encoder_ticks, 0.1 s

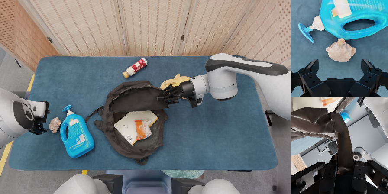R joints 120 -37 -120 -131 47 112 31, 436 -38 210, -27 94 -20, -83 -12 55, 10. L joints 51 3 -11 -152 1 155 76, 328 524 97, 1 0 -100, -99 -13 -1, 85. Camera 150 6 878, 40 3 -92, 5 -100 -1
3408,1633,688,561,2585,3327,2401,10,2629,2077,1926,323,2065,3807,2915,85

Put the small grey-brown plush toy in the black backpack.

3408,1633,688,561,2585,3327,2401,0,2630,2085,1924,322,2068,3813,3014,85
